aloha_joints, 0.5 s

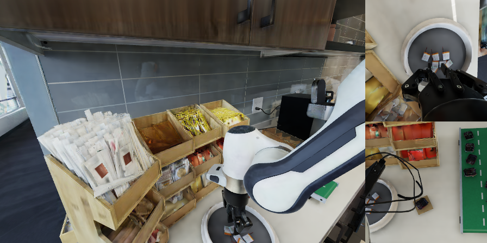R joints 15 -6 10 -150 3 145 -47, 386 177 38, -2 0 -100, -93 36 2, 39. Camera 167 491 528, 81 -49 -32, -53 -85 -4
[0.261, -0.107, 0.166, -2.625, 0.044, 2.523, -0.825, 0.44]

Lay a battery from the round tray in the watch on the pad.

[0.258, -0.095, 0.169, -2.647, 0.023, 2.571, -0.812, 0.45]
